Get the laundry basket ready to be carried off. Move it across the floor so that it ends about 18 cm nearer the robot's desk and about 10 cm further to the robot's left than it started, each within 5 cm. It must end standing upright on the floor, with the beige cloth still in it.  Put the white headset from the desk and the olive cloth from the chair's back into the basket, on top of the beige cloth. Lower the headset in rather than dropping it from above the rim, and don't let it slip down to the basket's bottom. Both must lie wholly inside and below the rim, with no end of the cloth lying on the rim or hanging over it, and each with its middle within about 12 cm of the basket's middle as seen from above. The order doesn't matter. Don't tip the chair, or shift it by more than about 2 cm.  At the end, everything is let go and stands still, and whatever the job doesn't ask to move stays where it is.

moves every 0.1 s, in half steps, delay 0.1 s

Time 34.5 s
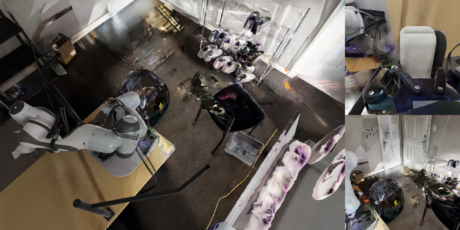C561 R327786374499600500423499436068e442742356

R475296511
R471294518
R470292524
R474290540499508497490
R477290554499510497490
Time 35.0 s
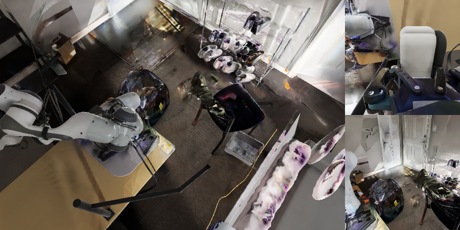C561 R328752374499600501423500437068e436731363

R485298584497516498490
R490308608497518498490
R498334641496524500490
R505356664496528500490
R512390684496532500490
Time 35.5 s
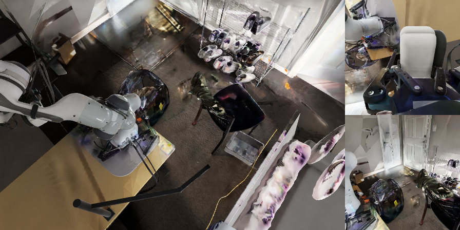C561 R333723393500600501415501447068e427720373

R518416694497534501490
R522442702497536501490
R528460705499536502490
R538474706499534502490
R546484706500534500490
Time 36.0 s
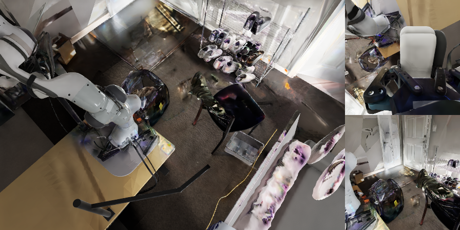C561 R340715423500600500405500467068e422714381

R556498703500534500490
R562508702502536501490
R567518700503536502490
R569524701505536503490
R578534697505534503490
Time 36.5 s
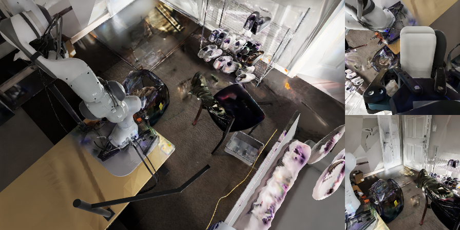C561 R356716457501600498400501494068e418711387

R585540694505534503490
R592546689505534503490
R598552688504534500490
R599562682504534500490
R601572678504536500490
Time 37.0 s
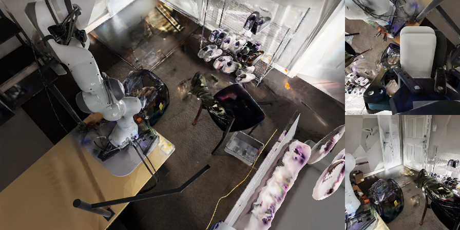C561 R373723484500600497401501516068e416709392

R599588670505536499490
R600600664505536499490
R598616653505538499490
R595626642505540499490
R590640630505540499490
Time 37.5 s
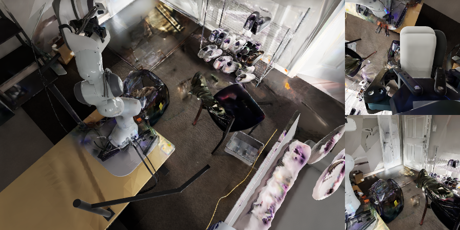C561 R393743511499600497409500541068e414706400

R586648621506540497490
R584658610506540497490
R580664601506540497490
R577670590506540497490
R574672583505540496490
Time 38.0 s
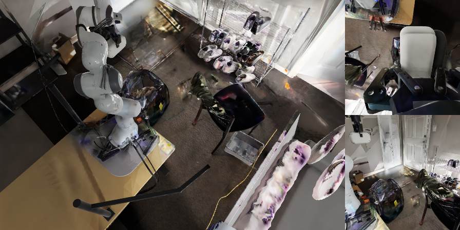C561 R406769526498600497420500561068e413705408

R571676577505538496490
R568678573505538496490
R566680569505536496490
R564682565505536496490
R560684563505534496490
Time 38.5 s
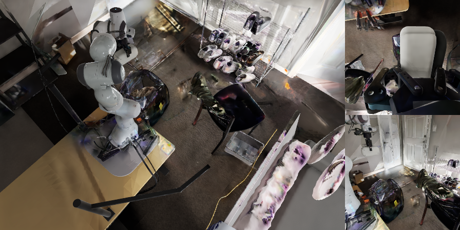C561 R419805537498600498439501579068e416704424

R557684561505534496490
R550688557504532498490
R545690554504532498490
R538692550504530498490
R533694547503528499490
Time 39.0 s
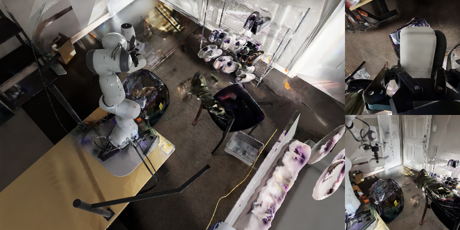C561 R427836544500600498455502589068e422707444

R525696540504526500490
R522698538503526502490
R518698536503524502490
R511698537503522502490
R503680534504520500490
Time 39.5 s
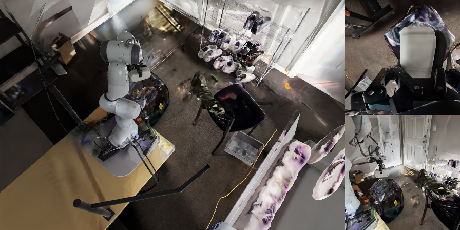C561 R432871546500600498469502595068e431719468

R496664530504516500490
R493624528504512500490
R492590525504508500490
R494550522504504500490
R496524519
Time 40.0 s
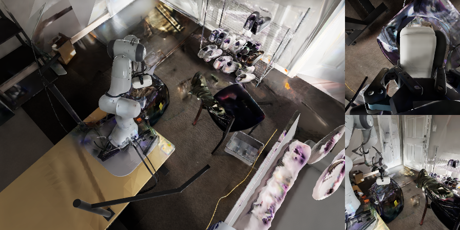C561 R432893548500600497477502597068e433733483

R496508514
R497504510
R496504507
R496506502
R496506500
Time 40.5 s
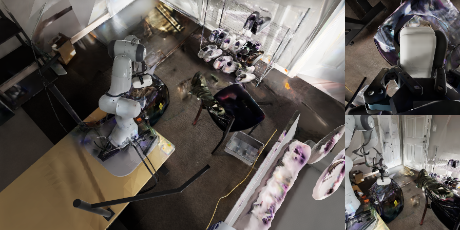C561 R432894550500600499477501597068e433735485

R497504498
R497502498
R499500497
hold
hold
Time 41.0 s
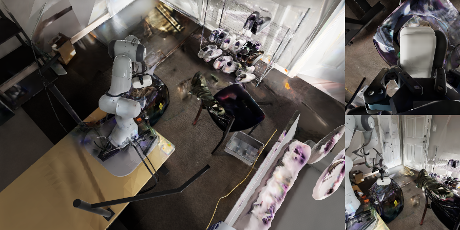C561 R432895550500600500477500597068e433737486

R497512501
R496524502
R492552505500502500490
R489576510
R488604516501504498490
R489624522
R492638521
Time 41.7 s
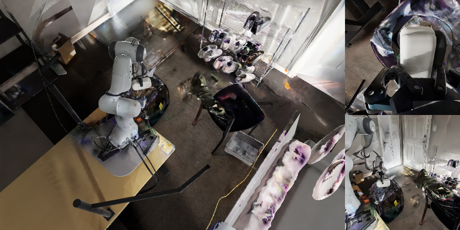C561 R429908550500600500479500598068e431747492

R495644520
R500646519
R503646518
R504646516
R502646515
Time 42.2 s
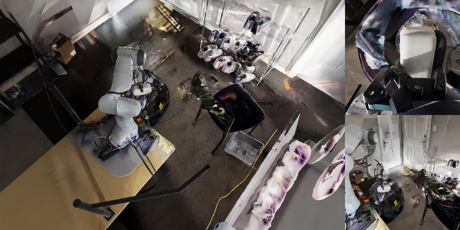C561 R429932550500600500478500598068e429768500

R504646514
R502646513
R502638513
R503632511
R503612511
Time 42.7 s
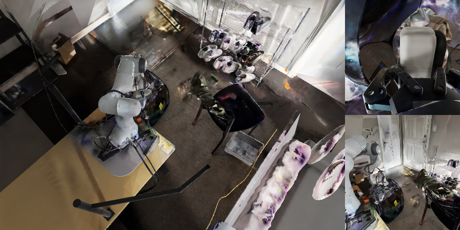C561 R429953551500600500479500598068e429787502

R504594509
R503576506
R503562506
R503552502
R503546499
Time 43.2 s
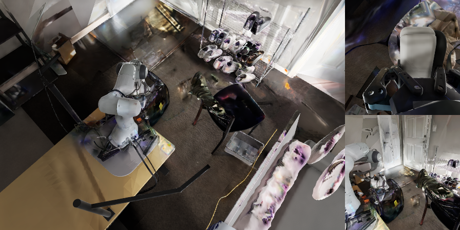C561 R429966553500600502480498598068e429801501

R501536494
R502526492
R502518489
R502514489495500501490
R501512487493500500490
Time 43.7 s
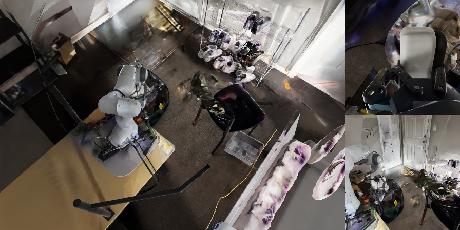C561 R429968554500600503480497598068e428805500

R501512487493500500490
R498510487495500501490
R499508490
R498506492
R498504492
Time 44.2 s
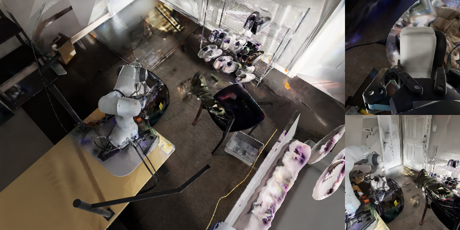C561 R429969553500600501479499598068e428805500

R498504492
R498504492
R498504492
R497504494
R499504495
R499502495
R499502495
R500502496
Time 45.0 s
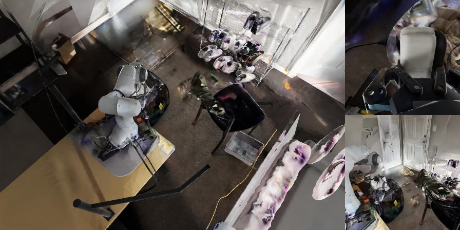C561 R429970552500600500479500598068e428806500

hold
hold
hold
R504498500
R504498500
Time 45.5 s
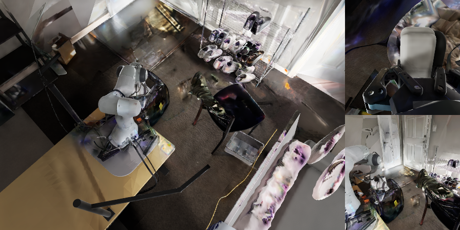C561 R429970552500600500480500598068e428806500

R503498502
hold
hold
R502498501500500500520
R502498501500500500520
R502498501500500500520
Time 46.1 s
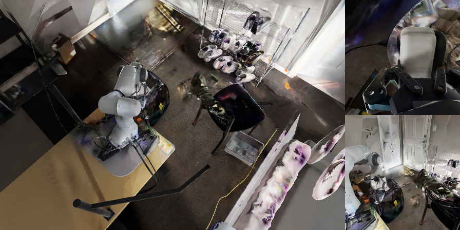C561 R429970552500600499480500598080e428806500

R501498503501498498513
R497498505
R495498504
R495498504
R495498504
R495498504
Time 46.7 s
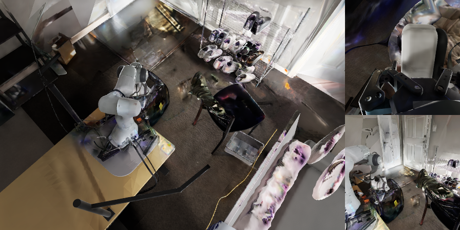C561 R429970551500600499480501598088e429806500

R498498503
R502498504
R505498503
R507480504
R505464503
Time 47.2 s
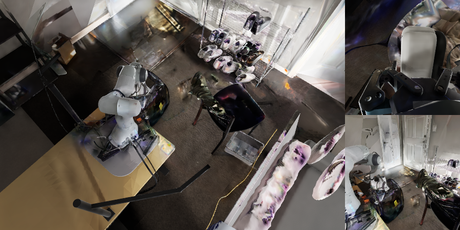C561 R429969552500600500479500598088e428803501

R502426501
R499392495
R498350487
R499318483
R498296476
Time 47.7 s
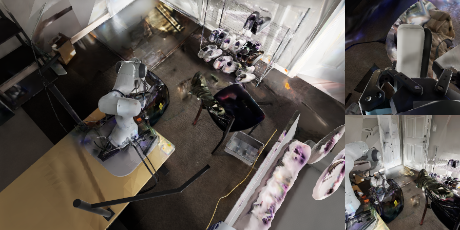C561 R429955556500600502478498598088e428790502

R498284468495504501500
R497282461495504501500
R496284456493502500500
R497286454492500502500
R498288452492498502500
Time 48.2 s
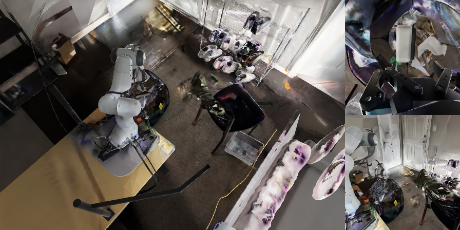C561 R431919557501600503479498598088e428758497

R507290453494490503500
R515292451494484503500
R532298447495478504500
R546302446495472504500
R562308442496464502500
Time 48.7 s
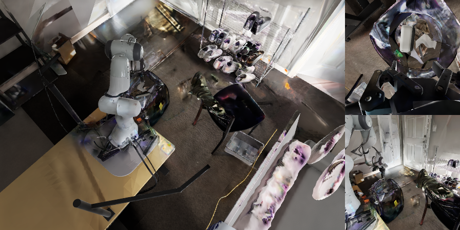C561 R434884553501600501470500596088e429730480

R572314438498458503500
R583322435498450503500
R588328434499444502500
R596336431499440502500
R601342432500436500500
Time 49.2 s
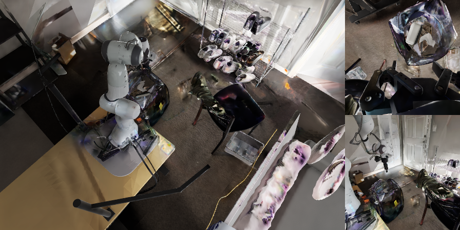C561 R451854545500600499443501582088e432713457

R605348432500434500500
R607352433502434501500
R613360430502434501500
R621366430502434501500
R630374430501434503500
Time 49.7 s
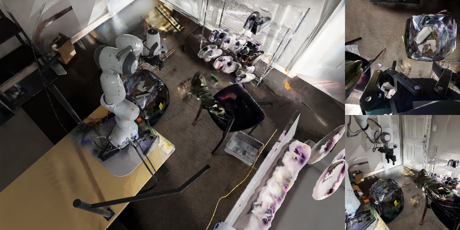C561 R475826531500600499413501550088e428705437

R635382433501436503500
R644394434501438503500
R648406434501440503500
R655420431501442503500
R660432430501444503500
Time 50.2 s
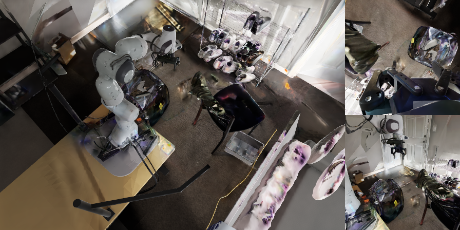C561 R501809516499600499401499514088e429704430

R666448428501448503500
R670462429501450503500
R676478430499454502500
R678488431498454503500
R681492433498456503500
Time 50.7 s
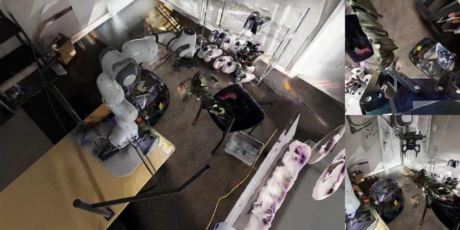C561 R529803499498600500401498485088e436706432

R683494434498456503500
R679516436498458503500
R673538440498460503500
R633572460498470503500
R596596480499480502500
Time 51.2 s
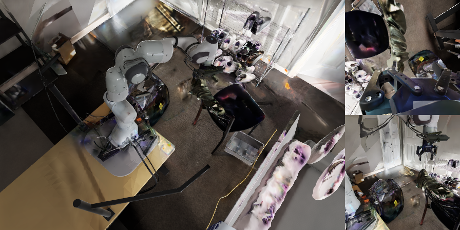C561 R555809485496600498407496464088e449711439

R560588501500488500500
R542570511501492498500
R532536512502494497500
R528512512505496496500
R528498512505498496500
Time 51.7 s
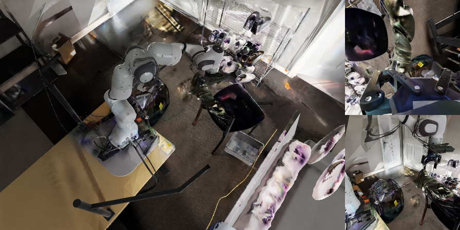C561 R558820484495600496408493460088e456715443

R526494511505498496500
R526496511505498496500
R524498510505498496500
R522500506
R516504505
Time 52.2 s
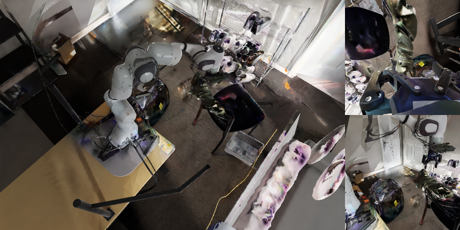C561 R561819485496600498409496460088e457716444

R510504503
R505504503
hold
hold
hold
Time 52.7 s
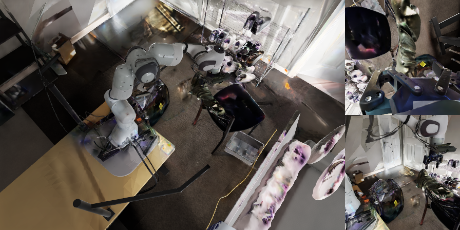C561 R562820486497600499409496460088e458716444

R497498498
R497498498
R497498498
R497498498
R497498498
R497498498
R497498498
R497498498
R497498498
R497498498
R497498498
R497498498
R495516501
R495534504
R493568508500502500500
R495598513500504500500
R496614514
R499620513
